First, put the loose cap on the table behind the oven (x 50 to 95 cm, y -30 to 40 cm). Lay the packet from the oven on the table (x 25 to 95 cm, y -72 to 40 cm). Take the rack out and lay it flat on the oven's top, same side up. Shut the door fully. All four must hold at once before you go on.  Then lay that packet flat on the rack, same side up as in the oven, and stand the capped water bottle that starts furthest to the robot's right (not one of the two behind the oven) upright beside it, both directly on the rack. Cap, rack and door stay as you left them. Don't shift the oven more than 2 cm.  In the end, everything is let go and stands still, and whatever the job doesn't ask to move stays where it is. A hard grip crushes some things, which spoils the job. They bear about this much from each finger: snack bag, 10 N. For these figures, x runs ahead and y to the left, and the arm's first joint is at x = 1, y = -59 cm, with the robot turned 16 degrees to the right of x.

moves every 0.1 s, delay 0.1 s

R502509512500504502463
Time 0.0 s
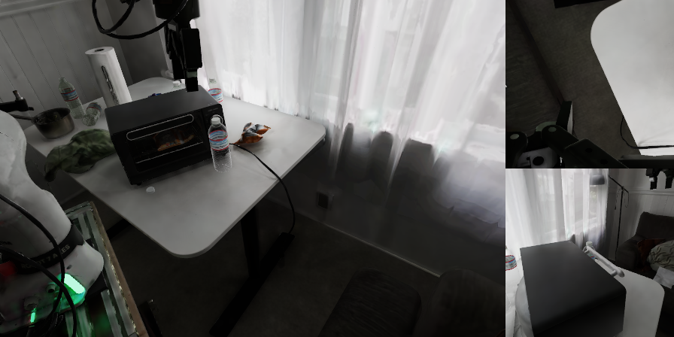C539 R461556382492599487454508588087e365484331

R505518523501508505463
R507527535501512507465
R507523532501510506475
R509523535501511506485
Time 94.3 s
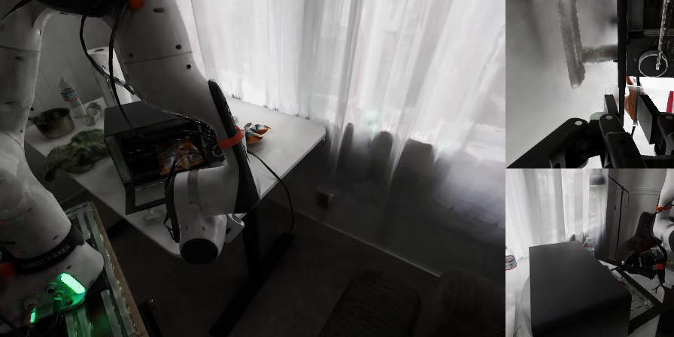C539 R460642413495536593496407536014e436505369

R503500503499499501486
R503499504500499501491
R503499504500499501491
R503499504500499501491
R503499504
R503499504
R503499504
R503499504
R505497509
R507495514
R508494518
R510492523
R510492524
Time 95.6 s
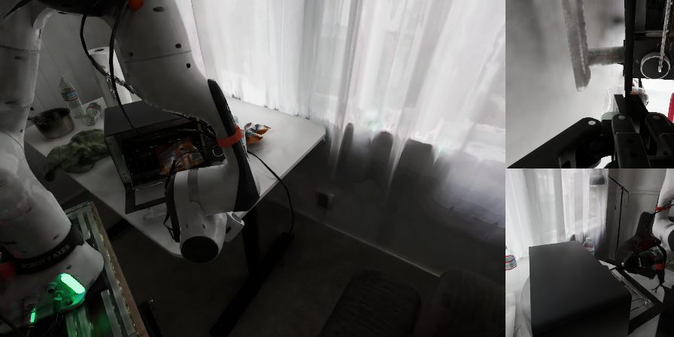C539 R460642413494537593496407537008e435505369

R511492525
R511493525501499502491
R511495525
R511496526501498503491
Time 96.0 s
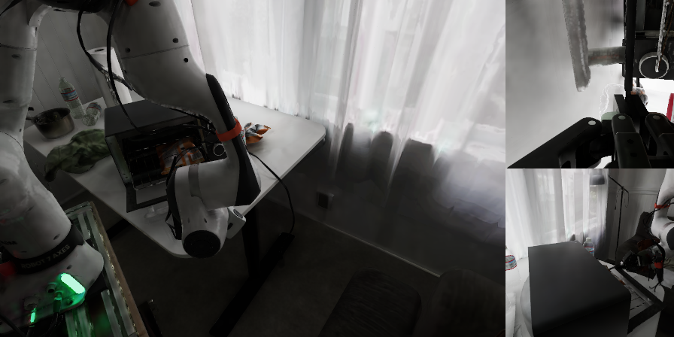C539 R461641415494538592494407537008e434504369

R511496526501498503492
R511496527501497503492
R511497527501497503492
R510497526501496503492
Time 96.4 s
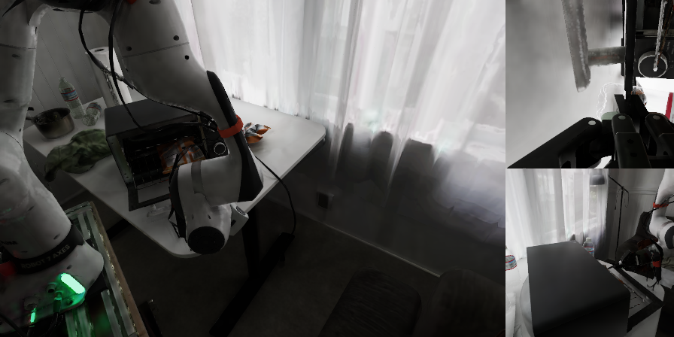C539 R462641416493538592494407537008e434504370

R500500500500500500492
hold
R497500495
R497500495
R498501498501500495492
R499502501502500490492
R501501505502501491492
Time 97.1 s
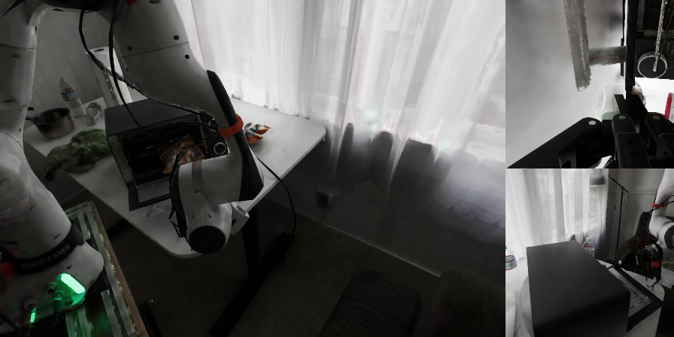C539 R462641416494538592490408537007e433504370

R502500509502501494492
R503499512501501496492
R504498514501500497492
R505498516501499497492
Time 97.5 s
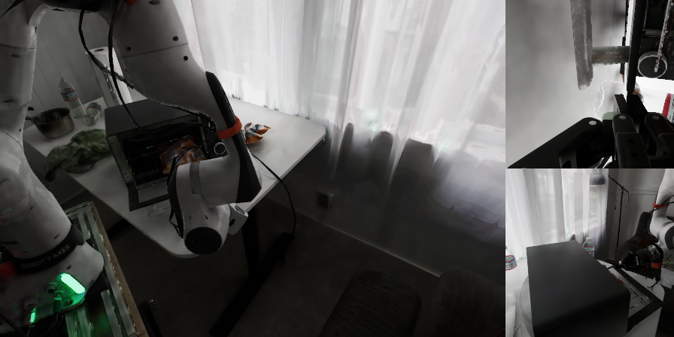C539 R462641416495537593488408537007e433504370

R505498517501498497492
R506498519501497497492
R507498520501497497492
R507498521501496497492
R508498522501496497492
R508498523501496497492
R509499523501495497492
R509499523501495498492
